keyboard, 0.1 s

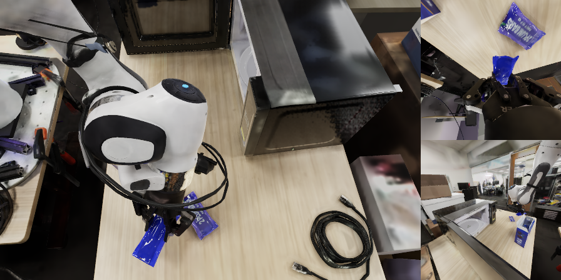R -114 616 90, -22 86 -45, 90 0 -44, 42. Camera 705, 0 89 45, 100 0 0

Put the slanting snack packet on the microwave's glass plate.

> d5 r7 w15 q3
